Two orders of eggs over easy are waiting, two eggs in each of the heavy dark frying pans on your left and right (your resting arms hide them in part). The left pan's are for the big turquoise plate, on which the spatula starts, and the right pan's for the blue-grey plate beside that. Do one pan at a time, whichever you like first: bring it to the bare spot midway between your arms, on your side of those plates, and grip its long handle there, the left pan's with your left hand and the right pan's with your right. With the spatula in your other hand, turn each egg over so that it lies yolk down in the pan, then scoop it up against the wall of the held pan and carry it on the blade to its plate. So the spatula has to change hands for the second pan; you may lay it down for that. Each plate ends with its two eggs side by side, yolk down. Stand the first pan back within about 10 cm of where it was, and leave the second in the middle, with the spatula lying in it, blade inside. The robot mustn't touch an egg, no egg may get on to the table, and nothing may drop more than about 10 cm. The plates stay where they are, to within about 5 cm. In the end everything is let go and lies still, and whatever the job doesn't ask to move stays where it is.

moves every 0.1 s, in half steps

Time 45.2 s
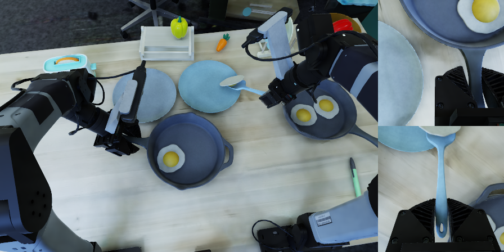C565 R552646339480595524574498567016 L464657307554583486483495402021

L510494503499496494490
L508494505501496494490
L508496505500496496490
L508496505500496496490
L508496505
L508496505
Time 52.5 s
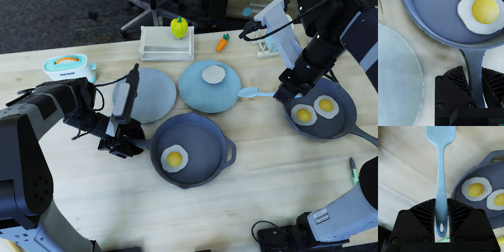C565 R557632328495600504569501572016 L466662308564576486484496401021

R460466438511454513490
R453472439511450513490
R447488439509448513490
R443504441505448513490
R445512445505450513490
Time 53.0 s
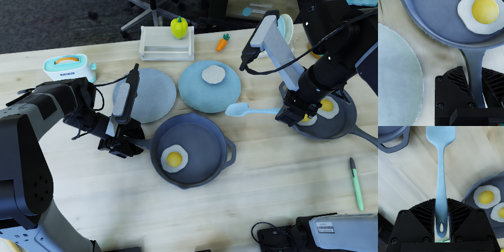C565 R550628314486599505547502588016 L466662308564576486484496401021

R442516454509452513490
R439518460511452515490
R437518466513454515490
R434520472514454517490
R434520476515456515490
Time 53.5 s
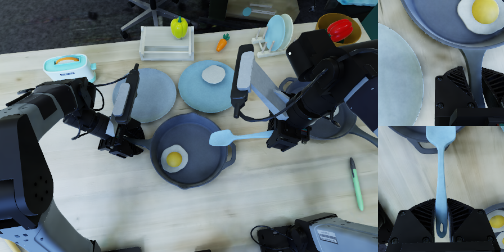C565 R541633302479598500521505598016 L466662308564576486484496401021

R439518482515460515490
R447512491513468513490
R460516502513478511490
R469518507511486509490
R475520510509490509490
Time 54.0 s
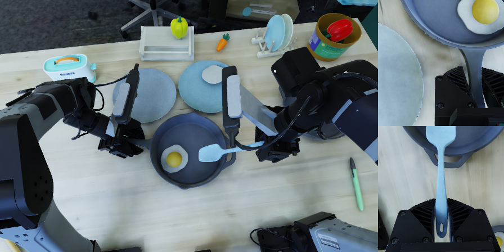C565 R536638297475597498506504600016 L466662308564576486484496401021

R477516512509492509490
R477514514509494507490
R479512514509494507490
R479512512509494507490
R481512512509494507490
